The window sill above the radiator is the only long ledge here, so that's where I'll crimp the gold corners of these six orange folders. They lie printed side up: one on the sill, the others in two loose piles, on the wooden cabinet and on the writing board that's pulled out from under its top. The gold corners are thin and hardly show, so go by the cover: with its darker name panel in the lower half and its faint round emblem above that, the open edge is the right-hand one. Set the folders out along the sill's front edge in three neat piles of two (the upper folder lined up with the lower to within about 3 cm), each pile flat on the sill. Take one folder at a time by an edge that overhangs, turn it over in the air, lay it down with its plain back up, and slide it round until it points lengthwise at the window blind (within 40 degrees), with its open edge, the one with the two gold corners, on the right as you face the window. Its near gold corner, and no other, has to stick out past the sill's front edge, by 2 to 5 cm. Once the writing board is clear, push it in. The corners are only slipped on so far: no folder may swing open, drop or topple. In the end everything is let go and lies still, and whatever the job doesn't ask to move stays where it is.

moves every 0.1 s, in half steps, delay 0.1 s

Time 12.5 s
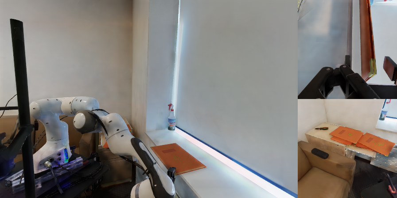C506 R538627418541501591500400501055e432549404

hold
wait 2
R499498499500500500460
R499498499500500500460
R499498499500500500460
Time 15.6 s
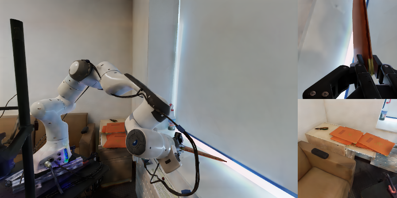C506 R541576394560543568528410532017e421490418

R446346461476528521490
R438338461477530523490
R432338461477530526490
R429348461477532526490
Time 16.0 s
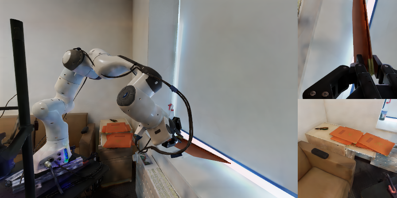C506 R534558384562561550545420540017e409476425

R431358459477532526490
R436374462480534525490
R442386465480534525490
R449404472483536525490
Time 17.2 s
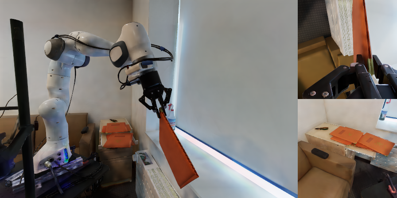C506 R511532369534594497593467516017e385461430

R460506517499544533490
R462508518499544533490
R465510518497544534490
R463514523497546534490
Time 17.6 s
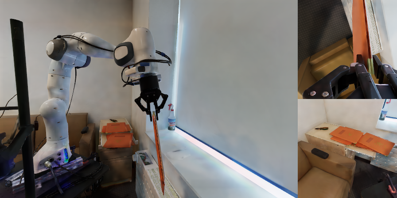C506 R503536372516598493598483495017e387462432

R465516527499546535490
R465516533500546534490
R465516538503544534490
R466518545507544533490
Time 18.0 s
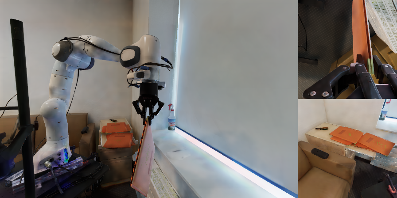C506 R496543377498600493596500471017e392464435

R468520552511544531490
R472520559516544530490
R473522564518544530490
R478522565521544530490
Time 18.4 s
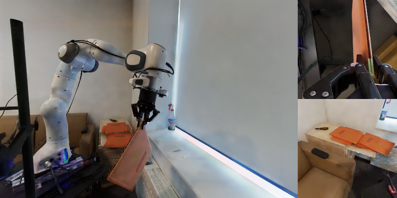C506 R489549384481598501586517451017e397467437

R480524565523542528490
R483524565526542528490
R487524566527542527490
R492522565530540527490
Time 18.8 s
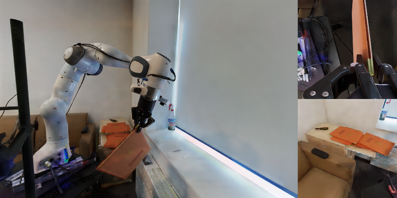C506 R484556394470594517569534436017e404471438

R494520565531540525490
R500518562534540523490
R504516561535540521490
R510514558537538520490
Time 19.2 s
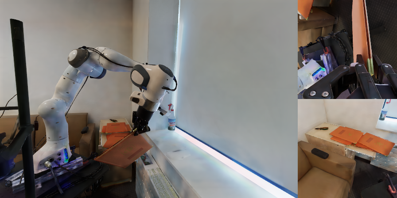C506 R481563402465586537549551429017e409475437

R514514557540538517490
R521512555541538515490
R527512555542538514490
R533512555545538511490
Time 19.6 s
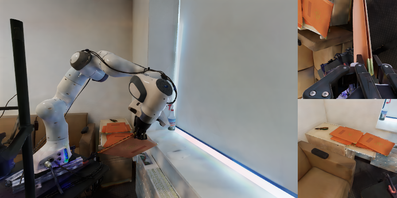C506 R482569409468575558529566431017e414479434

R537514554545538508490
R541514552545536506490
R541510547542532503490
R537500542538526501490
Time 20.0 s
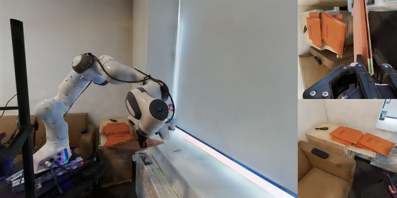C506 R487576414479562576513578439017e419484430

R534492537533522499490
R531486531530518499490
R528482528525514497490
R526480525523512497490
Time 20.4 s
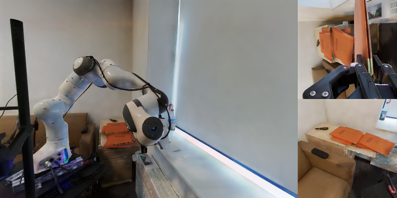C506 R491580418488553584506585447017e421487427

R524480524521510499490
R524480524520510497490
R524480521520510497490
R523480520518508496490
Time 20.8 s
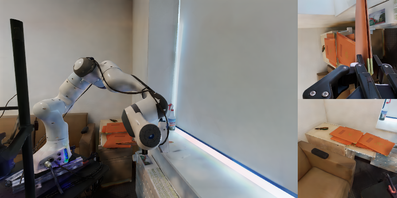C506 R493581420493549587504587451017e422489426

R518478516516506496490
R516476513514504497490
R514472511513502496490
R514470511513502496490
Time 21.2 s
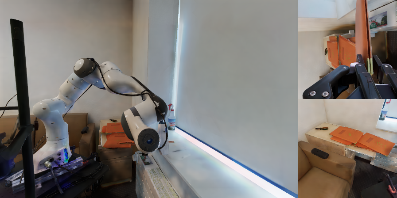C506 R494582420495547588502588454017e422489426

R514470511513502496490
R514470511513502496490
R510472510511500497490
R507478504507500499490
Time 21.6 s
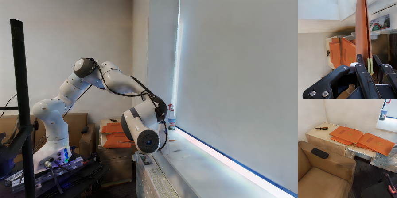C506 R495581422496544590503590456017e422490425

R504484501
R503492500
R501496501
hold
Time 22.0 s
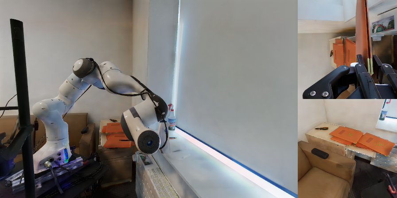C506 R496579422497542591504591459017e422490424

hold
hold
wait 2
R517518508507510499490
R537534520517522497490
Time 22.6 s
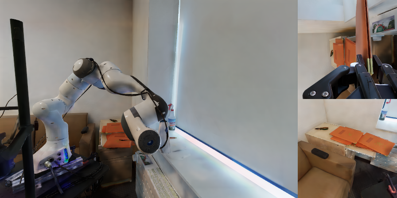C506 R496579422497541591503591459017e423490424

R552554527524534496490
R559576528527540496490
R561588527524542496490
R562592525524542496490
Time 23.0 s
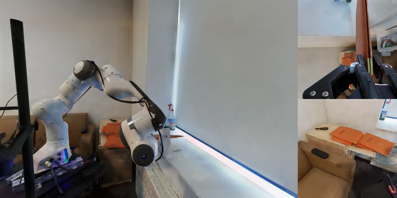C506 R504583427512529595500596471017e424493423

R544572515516530496490
R544570515511530494490
R548572514511532491490
R540560511507528493490
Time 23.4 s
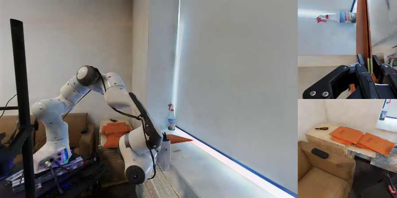C506 R513592430528518594497598482017e428499422

R540570514508530494490
R542580517508534494490
R535570513506528494490
R535578515506532494490
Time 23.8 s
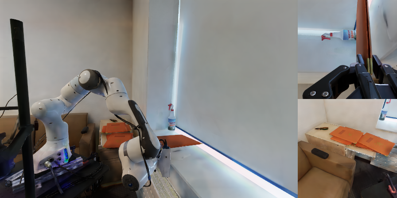C506 R521598434543510590497600490017e430503422

R541584515507534493490
R533574513504530496490
R534582514504530496490
R534588514503530494490
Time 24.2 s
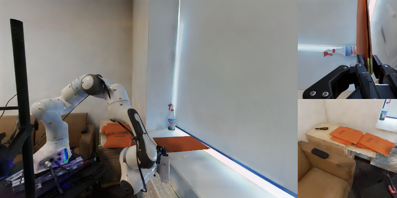C506 R528605437556502583499600498017e432508422

R530580510501526496490
R523584506499516496490
R518584499497508494490
R518580493494504494490
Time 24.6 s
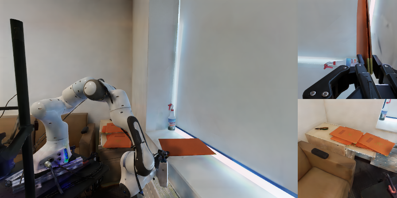C506 R533612439566497575500600503017e434513422

R513572493494502494490
R508568497492500497490
R506562503490500499490
R506558506489500500490
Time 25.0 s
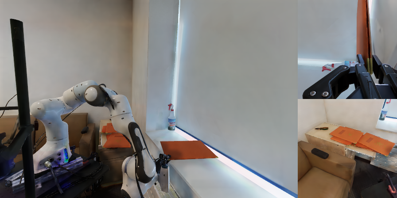C506 R535617439566495575502600504017e436520420

R504558507490500501490
R504558507489500503490
R501560507489500503490
R501560507489502503490
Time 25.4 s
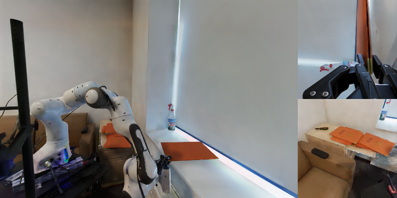C506 R537620439566496575502600504017e436522420

R499554507490502504490
R497550506490500504490
R496546504490500501490
R494544503490500501490
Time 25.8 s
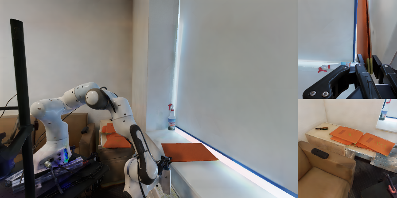C506 R538621440567497575501600503017e436523420

R492544503492500503490
R492544503492500503490
R493538504492500503490
R494526506494498500490
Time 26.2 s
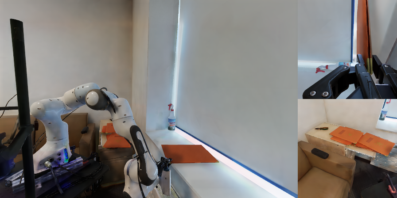C506 R537624439567499574500600502017e437524420

R497514506
R499506504
R497504503
R496504501
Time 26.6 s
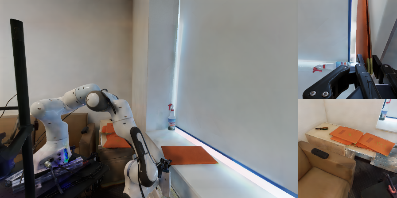C506 R537626440567499575500600500017e437526421

R497504500
R496504499
R496504499
R496504499
R496504499
R496504499
R496502499
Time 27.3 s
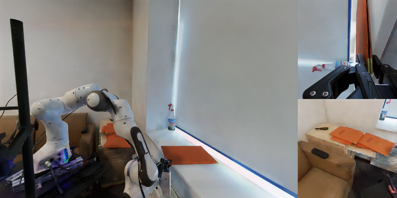C506 R537627440566500575501600500017e437526421

R496502499
R496502499
R496502499
R496502499
R496502499
hold
R497502500499500501517
R497502500499500501517
R497502500499500501517
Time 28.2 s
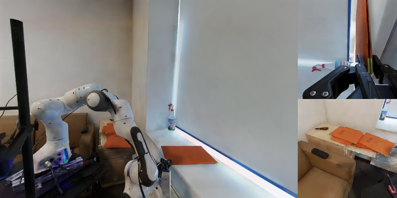C506 R537627440566500575501600499020e437526421

R499500501500502500510
R501496504
R503492506
R504492504
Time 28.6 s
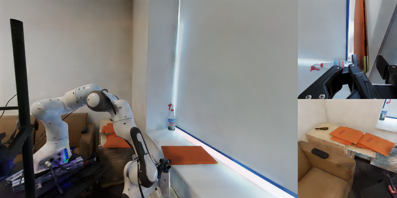C506 R536628440566501575500600498034e437526421

R504492504
R504492501
R506492500
R504492499
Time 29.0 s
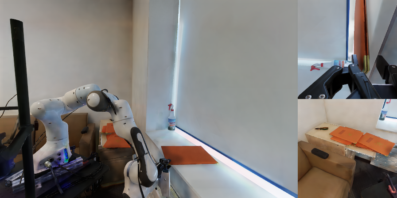C506 R536628441566501575500600499034e437526421

R493494484
R483496475
R476498468
R473498465
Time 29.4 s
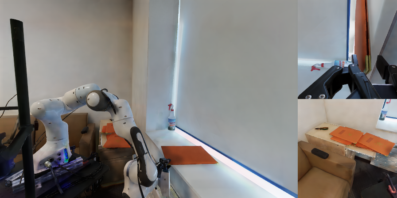C506 R536627440567501575500600499034e437525421

R474496469
R474494475
R475492480
R475492483
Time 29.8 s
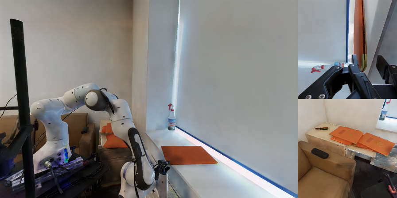C506 R534628435568501573500600499034e436525419

R475494483
R476494484
R480494489
R483494492
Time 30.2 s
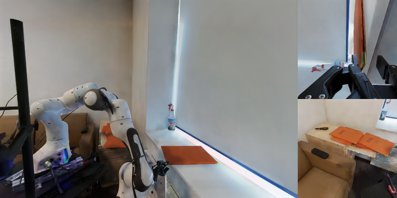C506 R532628433568501573500600499034e436524418

R486494494
R487494496
R490494496
R493496496
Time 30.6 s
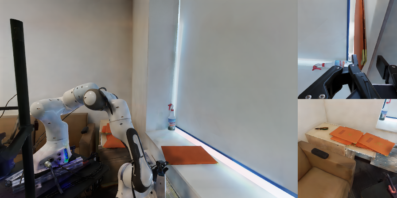C506 R531627433567501574500600499034e436524418

R496498499
hold
hold
hold
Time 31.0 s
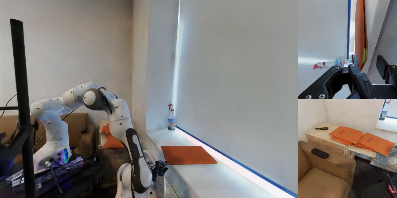C506 R530627433567500574501600499034e436524417

hold
R475504509497496486521
R448506516494492469521
R428506521494492458518
R422508521494492452509
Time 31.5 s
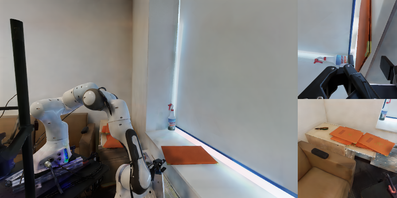C506 R526625435564496576510599497050e436524416

R427508523494494449500
R431504527494494446500
R438500534494494446500
R441498537496494445500
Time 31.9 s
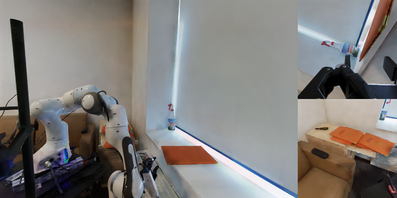C506 R513624439558483580535593494055e436529414

R444496540497494446500
R446496540497496446500
R449498540497496446500
R452498540496496445500
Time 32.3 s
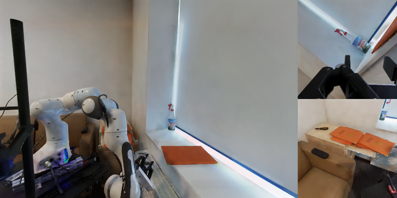C506 R503621446549470582560580493055e436533414

R453500541496494445500
R452502543496494445500
R452506545496492445500
R453508550496492445500
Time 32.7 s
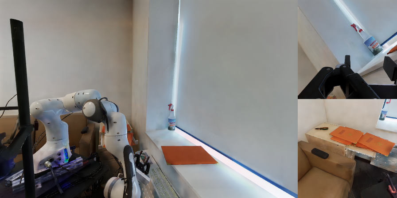C506 R494618451538460583579560493055e436537414

R453510552497492443500
R455510554497492443500
R455514554497492443500
R456514552496492445500
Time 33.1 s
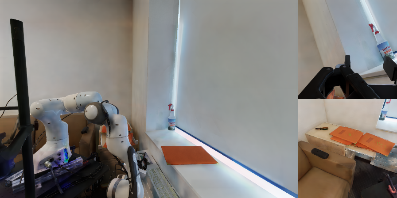C506 R487616458524453585593536493055e437541417

R456516550497492443500
R456516550497490443500
R458520548497490443500
R458522548497490443500
